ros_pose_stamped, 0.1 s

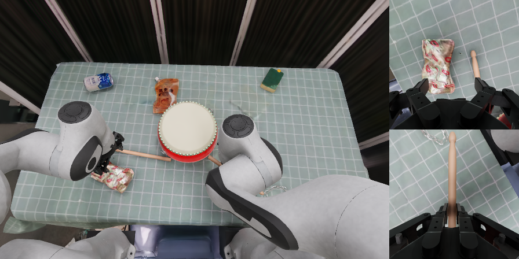R 265 -179 99, -12 -11 -99, -82 58 4, 14. L 303 244 101, -10 7 -99, 92 -38 -12, 83. Camera 128 -42 855, 36 -1 -93, 0 -100 1
right_pose: {position: {x: 0.2654, y: -0.1788, z: 0.0989}, orientation: {x: 0.460, y: -0.884, z: 0.021, w: 0.081}}
right_gripper: {position: 0.0145}
left_pose: {position: {x: 0.3035, y: 0.2443, z: 0.1007}, orientation: {x: -0.831, y: -0.553, z: 0.024, w: 0.057}}
left_gripper: {position: 0.0826}

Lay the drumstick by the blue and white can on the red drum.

right_pose: {position: {x: 0.2626, y: -0.1774, z: 0.1212}, orientation: {x: 0.527, y: -0.848, z: 0.021, w: 0.062}}
right_gripper: {position: 0.0000}
left_pose: {position: {x: 0.3248, y: 0.1980, z: 0.0918}, orientation: {x: -0.797, y: -0.602, z: 0.016, w: 0.034}}
left_gripper: {position: 0.0470}
